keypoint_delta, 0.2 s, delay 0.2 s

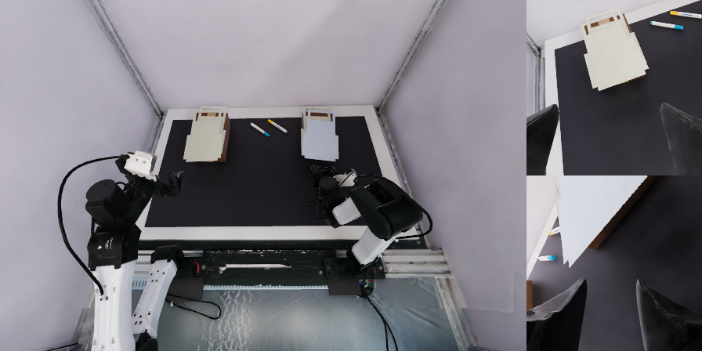R 206 795 464, 18 27 94, 57 75 -33, 45. L -304 540 332, 21 16 96, 95 20 -24, 93. Camera 855, -2 87 49, 100 3 0

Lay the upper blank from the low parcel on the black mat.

R497490507508489499499486506 L500500500
